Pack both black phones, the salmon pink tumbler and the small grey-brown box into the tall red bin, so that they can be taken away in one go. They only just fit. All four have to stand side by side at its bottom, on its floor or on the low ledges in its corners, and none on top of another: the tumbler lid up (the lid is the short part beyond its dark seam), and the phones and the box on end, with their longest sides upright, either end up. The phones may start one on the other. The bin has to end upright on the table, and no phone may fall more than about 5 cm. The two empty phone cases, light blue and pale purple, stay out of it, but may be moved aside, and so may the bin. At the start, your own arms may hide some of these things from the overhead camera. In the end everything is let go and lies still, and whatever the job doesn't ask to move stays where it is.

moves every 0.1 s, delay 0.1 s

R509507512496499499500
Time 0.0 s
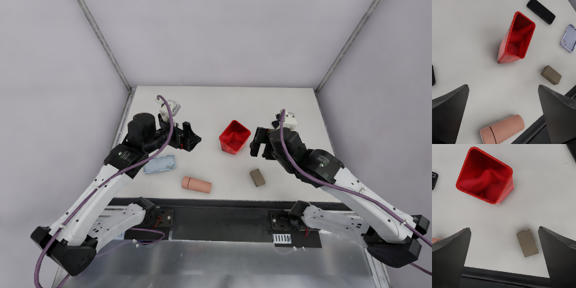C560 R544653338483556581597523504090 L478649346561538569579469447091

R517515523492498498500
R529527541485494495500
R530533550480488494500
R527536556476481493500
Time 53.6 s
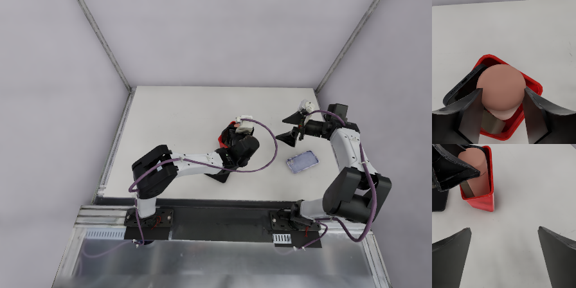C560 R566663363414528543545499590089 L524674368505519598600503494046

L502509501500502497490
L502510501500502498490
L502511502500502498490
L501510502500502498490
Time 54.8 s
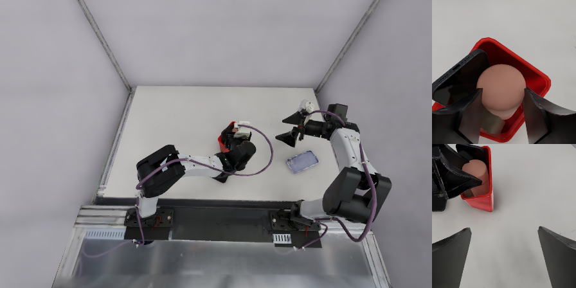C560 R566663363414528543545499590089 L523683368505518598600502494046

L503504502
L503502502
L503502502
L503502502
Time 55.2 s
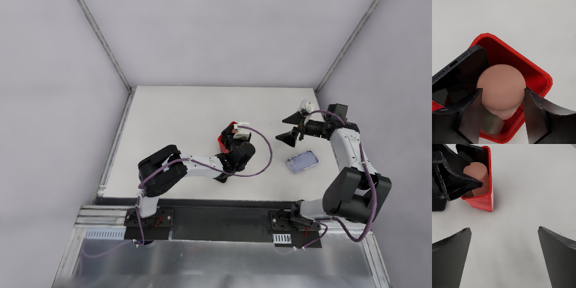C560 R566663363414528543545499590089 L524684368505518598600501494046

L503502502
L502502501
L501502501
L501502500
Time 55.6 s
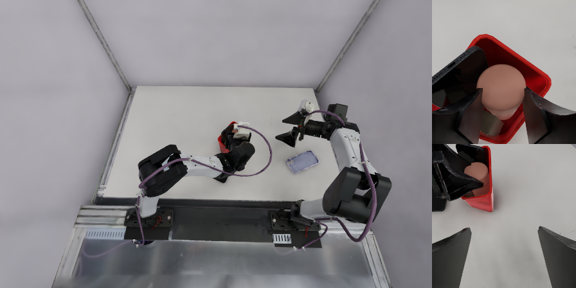C560 R566663363414528543545500590089 L524684369507518598600501493046

hold
hold
hold
hold
L500501500499500501514
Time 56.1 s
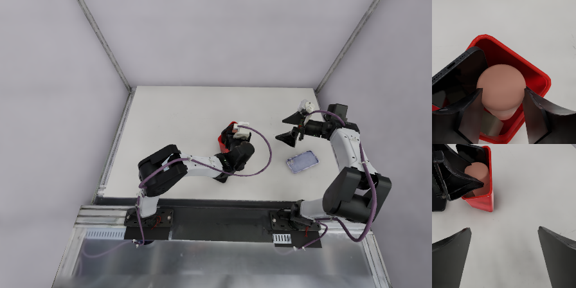C560 R566663363414528543545500590089 L524684369507518598600501492046

L500501500499500501512
L500500500499500501511
hold
L499496495
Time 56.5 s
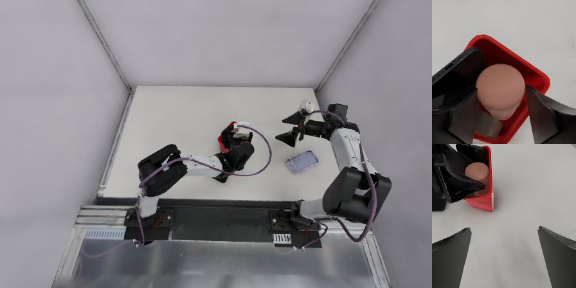C560 R566663363414528543545499590089 L524684369509518598600500491058

L500491491
L499484484
L499476478
L494464472
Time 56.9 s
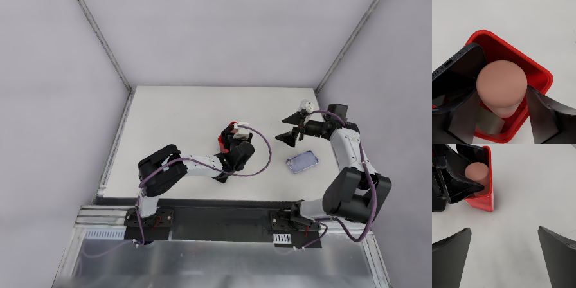C560 R566663363414528543545499590089 L524685368508520598600503491058

L488453468502498498500
L472443465502497498500
L458440464502496499500
L445440466500501501500
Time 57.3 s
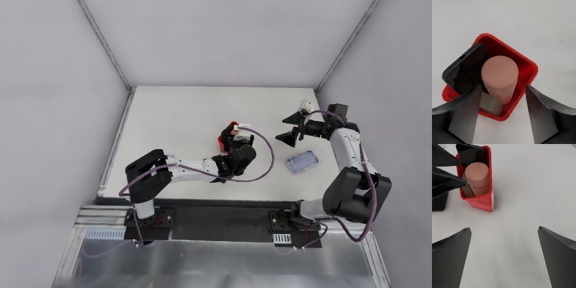C560 R566663363414528543545499590089 L523674359512520597599500488058

L438440468499506502500
R485505495498499497500 L434445471497513504533
R470510491497499495500 L437449472496519506533
R450518483495500489500 L438455475494524509524
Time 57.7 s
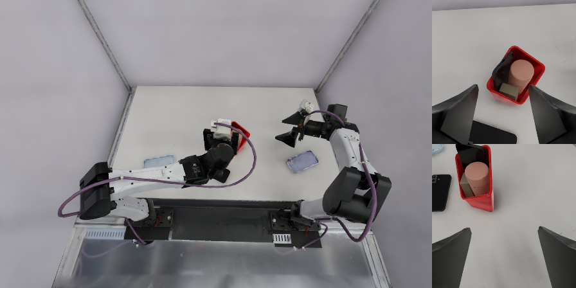C560 R565665363414529542544501590089 L506653349520518596598494481077

R438517479495501483500 L440463475493528512500
R436517477494503477500 L442469474492532515500
R439520478492506474500 L445468472492534515500
R444527477489509469500 L450464470493535514500
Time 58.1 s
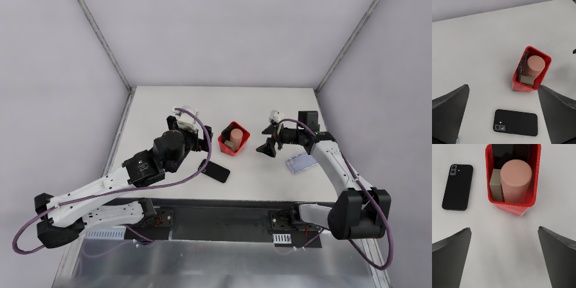C560 R539673350417548529535502594089 L482635345539523589592495461090

R448532474487512466500 L455465466493536513500
R450532474486513462500 L463472464493536512500
R451529476486514460500 L469476463492535511500
R451528481487513459500 L480481463493533508500
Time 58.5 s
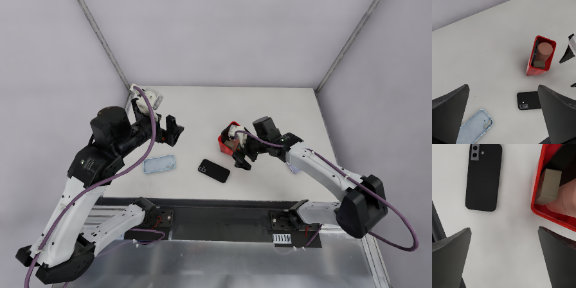C560 R520683338435574519533505594089 L463623342550529582585500448090

R452529482488512458500 L490485466493530506500
R453530492489511460500 L504495470495526503500
R454529499489509462500 L511499473497520501500
R464524512491508468500 L514500477499515500500
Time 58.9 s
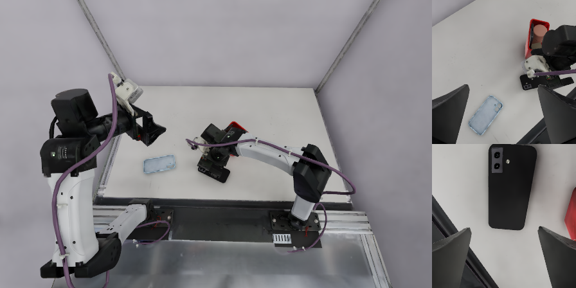C560 R498695332469595507537505593089 L455618339561537570575500434090

R474518520493507472500 L511496481501510500500
R490512521496505480500 L508494486502508501500
R498508518498503486500 L506493488503506501500
R511501508499502489500 L504493491503504501500
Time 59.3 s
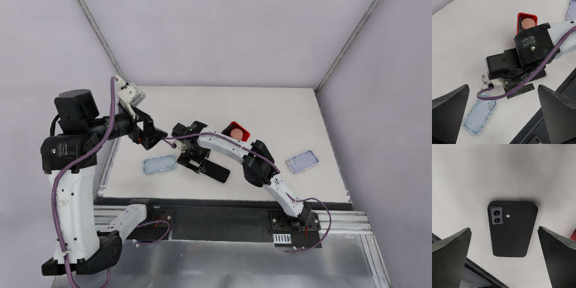C560 R482706339491600500543504590089 L457619336567539563569498428090

R512494504500501492500 L503495494502502500500
R513491503501501494500 L502497497
R510490504502501496500
R508492505503501497500
